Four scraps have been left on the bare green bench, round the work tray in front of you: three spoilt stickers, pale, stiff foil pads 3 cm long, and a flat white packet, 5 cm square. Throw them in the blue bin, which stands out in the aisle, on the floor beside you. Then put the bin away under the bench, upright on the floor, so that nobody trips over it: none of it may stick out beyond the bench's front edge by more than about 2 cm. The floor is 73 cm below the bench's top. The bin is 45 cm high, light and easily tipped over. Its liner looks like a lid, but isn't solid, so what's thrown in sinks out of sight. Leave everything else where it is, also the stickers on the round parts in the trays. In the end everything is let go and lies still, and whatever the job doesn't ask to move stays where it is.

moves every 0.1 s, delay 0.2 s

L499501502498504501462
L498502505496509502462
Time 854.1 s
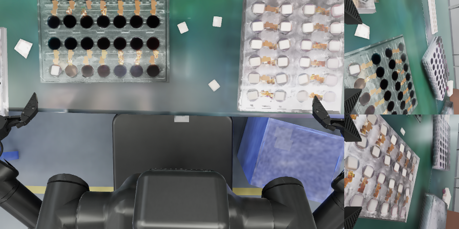C596 R613733248469558575593501537108e580708131 L389735250530556577593500464108e421716139

L496505510491518505467
L495507514488524507481e429472524
L493508516487528510495e427464533
L492511515486529511500
L491510516488529513500
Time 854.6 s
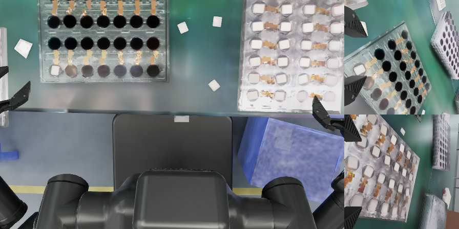C596 R613733248469558575593501537108e580708131 L388736255544568558579501439071e400708147

L492509517490529514500
L492509517491529515500e461452550
L491509517492529515500e467446552
L490510515494529516500
L489510515496529517500
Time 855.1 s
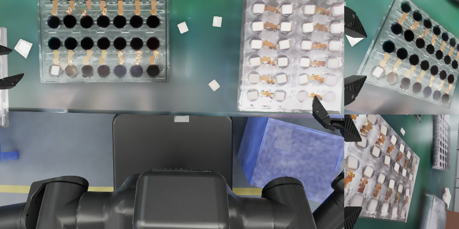C596 R613733248469558575593501537108e580708131 L384739264545587518535501406070e375686171

L489509516498529517500
L487509515499529518500
L483512511501529519500
L486516509501530519500
L492528509502524514500
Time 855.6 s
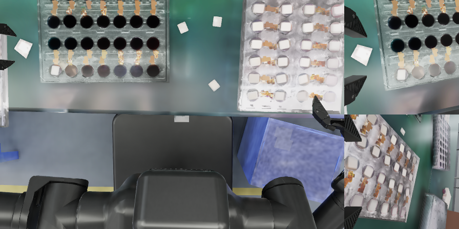C596 R613733248469558575593501537108e580708131 L381741274524597500487504401070e369652198

L496536512504519510500
L496535503501510505500
L499525499499503501500
L499512499
L500504499
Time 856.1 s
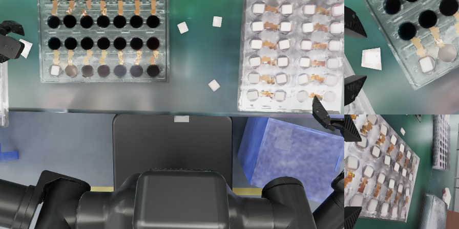C596 R613733248469558575593501537108e580708131 L377755279500600500450500414070e376646214

hold
hold
L500508500
L500517500501501500500
L499521498
L499520497
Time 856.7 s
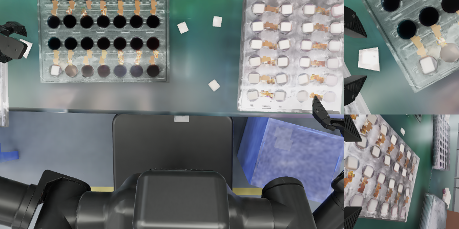C596 R613733248469558575593501537108e580708131 L377760279501600500449501414070e377647217

L499511499
L499504499
hold
hold
hold
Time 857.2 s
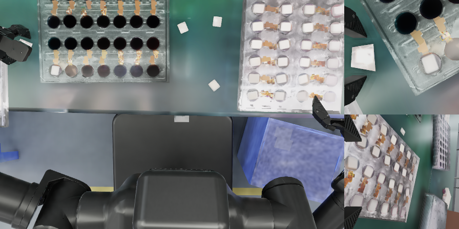C596 R613733248469558575593501537108e580708131 L376766278500600500449500414070e378650219

L500502501
L500503500500499501500
L500504500
L502504499
L501504499
L500503500
L500504500
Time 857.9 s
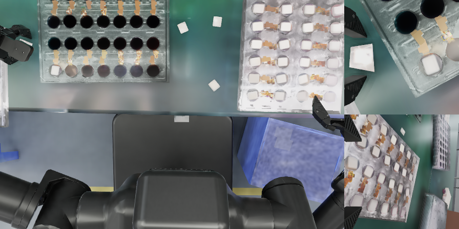C596 R613733248469558575593501537108e580708131 L376768278499600500449500414070e378650219

L500504501
L500504500
L500504500
L500500500
hold
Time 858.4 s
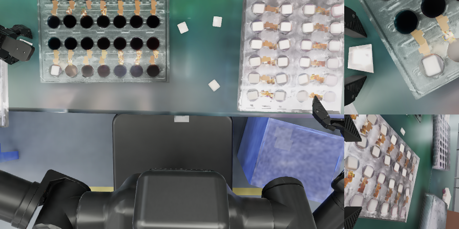C596 R613733248469558575593501537108e580708131 L377769278499600500449500414071e379651220

hold
hold
L500499499500500500465
L500497499500500500465
L501497499500500500473
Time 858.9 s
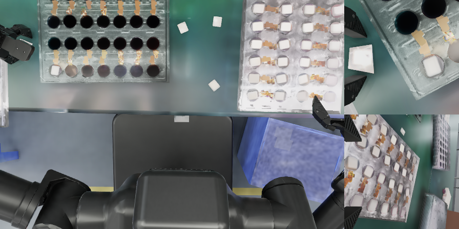C596 R613733248469558575593501537108e580708131 L376769279499600500449500414067e379651220

L501499498500500500488
L500500498500500500489
L500500499500500500489
L500500499499500500489
hold
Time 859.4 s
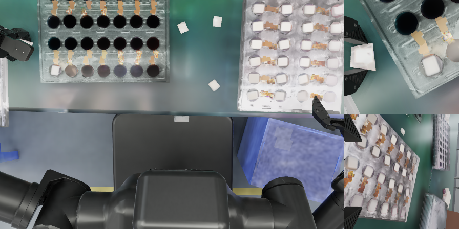C596 R613733248469558575593501537108e580708131 L377767278499600501449500414047e378650219

hold
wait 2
L500490501
L500480501
L512462500501501499490
L523450499
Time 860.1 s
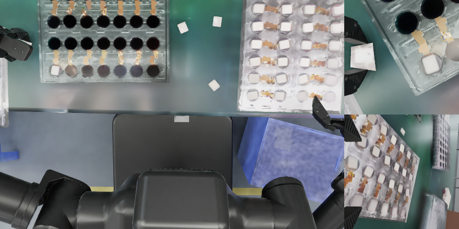C596 R613733248469558575593501537108e580708131 L376765278499600500450499414048e378649218

L548461501502503499490
L565479499502505499490
L574493492500507499490
L574497493500506499490
L574499493499506499490
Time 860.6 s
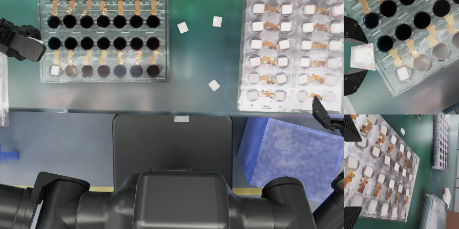C596 R613733248469558575593501537108e580708131 L392750277499600501447500415048e374643210

L573501491499506500490
L573501492500506500490e523494532
L573501491499506500490e527497533
L574501491499506499490
L574501492500506499490
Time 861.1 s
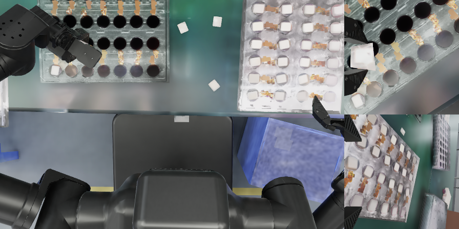C596 R613733248469558575593501537108e580708131 L432749275499600501440500420048e385637225

L572501492500506500490
L572501492500506500490
L572501492500506499490
L572500494500505499490
L572500495500504500490
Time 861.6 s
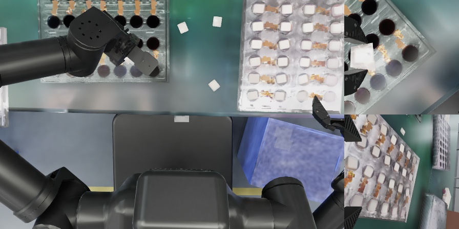C596 R613733248469558575593501537108e580708131 L465749273499600501434500425048e404636241

L572500495500505500490e554518520
L572502494500505499490e553523516
L572504494500504499490
L558519495500503499490
L544535497500502499490
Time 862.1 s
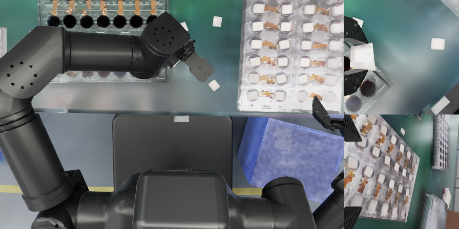C596 R613733248469558575593501537108e580708131 L504750270499600501427500432048e433644253

L520539498e518541502
L505534498e504538500
L499523497
L500514497
L500507500
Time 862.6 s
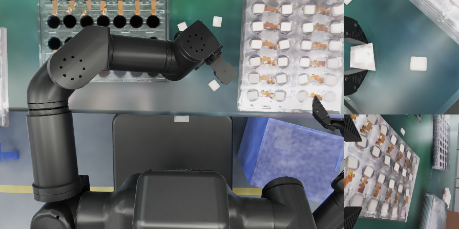C596 R613733248469558575593501537108e580708131 L519764269500600501425501434048e447658255

L500504500e499508500
Le498507500
hold
hold
hold
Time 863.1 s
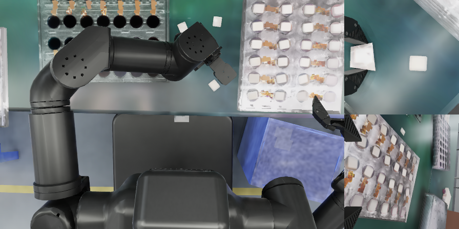C596 R613733248469558575593501537108e580708131 L519767269500600501425500434048e447662255

hold
L500499500500500500523
L500499500500500500523
L500489500500500500519
L500480500500500500508e492498501
L493461500499500499540e479489501
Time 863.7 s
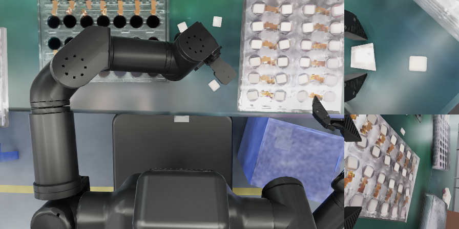C596 R613733248469558575593501537108e580708131 L519766269500600501425500434065e446662255

L486448496498499498539
L465454499498498497530
L446468497497497497513
L433483496496495497500
L432490494496496496500
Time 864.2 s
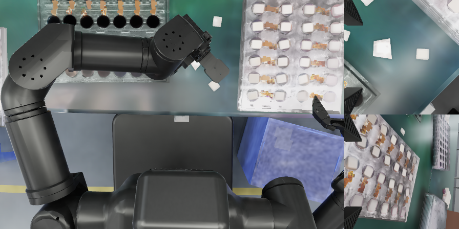C596 R613733248469558575593501537108e580708131 L508747269502600498427500431106e430654253

L430494495496496496500
L430494495496496496500
L431494495496495496500
L431494495495495496500
L431494496496495496500
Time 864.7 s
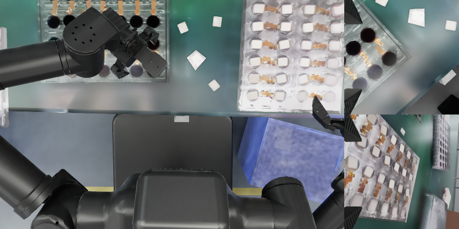C596 R613733248469558575593501537108e580708131 L472742267510599492433500425108e395651238

L431494498496494496500
L438494498497495496500
L444495499498495496500
L461497499498496497500
L474498500498498499500
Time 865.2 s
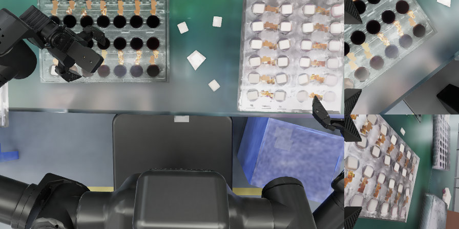C596 R613733248469558575593501537108e580708131 L441739265518598486439500421108e376654215

L489499500
L497500501
hold
hold
hold
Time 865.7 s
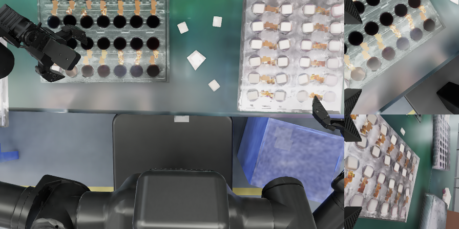C596 R613733248469558575593501537108e581707131 L429738265520597485442499419108e372656208

R491501501500496500460
R482503503500492500460
R463507505500482500460
R449509507500475500461e529484498
R439511507499471500477e538483503
R435512505498469499487
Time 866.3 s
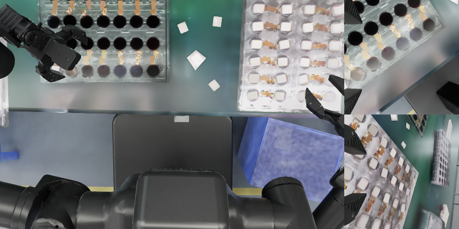C596 R602734250456558569584500554067e585706132 L430738265520597485442499419108e372656208

R433511504499467499500
R435509503499467499500
R437507501499468498500
R438506499500468497500
R440504494500468495500
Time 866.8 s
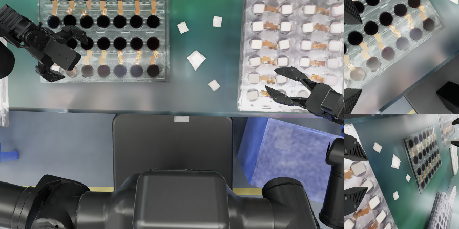C596 R570739252427560534543500590049e603702142 L430738265520597485442499419108e372656208

R443502491500469494500
R447502490502469492500
R451504490503469491500
R463511492504471486500
R476517495506473482500
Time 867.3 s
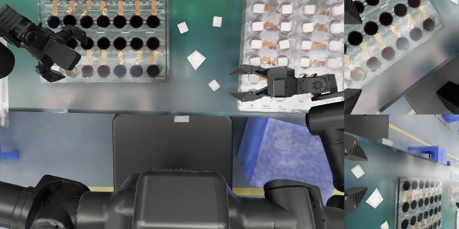C596 R541741247427568493489498599049e617699168 L430738265520597485442499419108e372656208

R488521498508476478500
R495524501510479477500e496494548
R497522501511482480500e496494538
R500519500510484482500
R499513499507489488500
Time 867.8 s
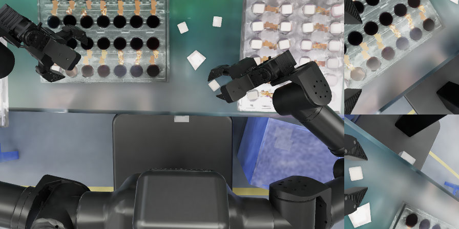C596 R533752245462590479448498586049e618697194 L430738265520597485442499419108e372656208

R496508499504493494500
R499504499502497497500e501494509
Re503492507
hold
hold
